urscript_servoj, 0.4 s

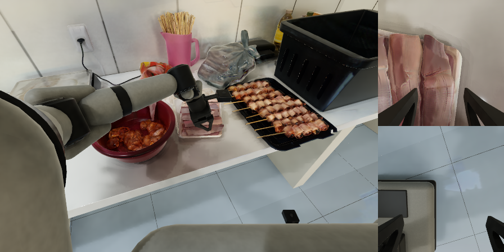R joints 47 31 9 -119 17 49 -1, 236 -282 -252, 29 -1 -96, 0 -100 1, 89. L joints -51 25 -57 -90 8 48 -53, 545 1 67, 5 -38 -93, -99 -13 0, 51. Torso joints 687. Base. Camera 66 60 541, 70 1 -71, 0 -100 -1
servoj([0.8284, 0.5454, 0.1622, -2.0760, 0.2895, 0.8566, -0.0245]) # right
rq_move(2) # right
servoj([-0.8965, 0.4378, -0.9966, -1.5621, 0.1459, 0.8292, -0.9326]) # left
rq_move(110) # left
set_torso([0.687])
set_base([0.000, 0.000, 0.0000])

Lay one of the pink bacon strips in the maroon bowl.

servoj([-0.8790, 0.4290, -0.9995, -1.5424, 0.1344, 0.8142, -0.9247]) # left
rq_move(107) # left
